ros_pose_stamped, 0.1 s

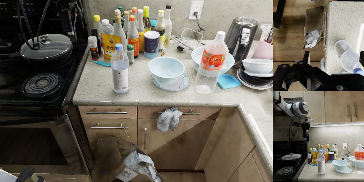R 526 28 353, 1 -1 -100, 94 34 0, 88. Camera 33 -372 655, 68 26 -68, 35 -94 0
pose: {position: {x: 0.5260, y: 0.0276, z: 0.3528}, orientation: {x: 0.575, y: 0.818, z: -0.001, w: 0.004}}
gripper: {position: 0.0882}

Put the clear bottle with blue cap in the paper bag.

pose: {position: {x: 0.5571, y: 0.0003, z: 0.3450}, orientation: {x: 0.574, y: 0.819, z: -0.002, w: 0.002}}
